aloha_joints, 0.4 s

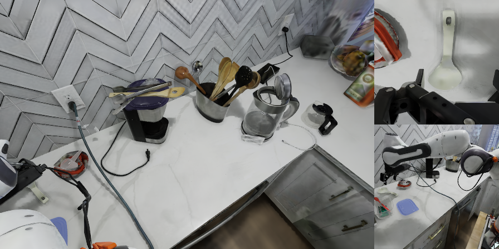R joints 14 40 3 -65 -2 123 3, 792 225 126, 27 9 -96, -23 97 2, 88. Camera 230 -74 761, 48 -40 -78, -64 -77 0
[0.245, 0.694, 0.045, -1.127, -0.028, 2.142, 0.054, 1.00]

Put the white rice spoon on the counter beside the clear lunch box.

done
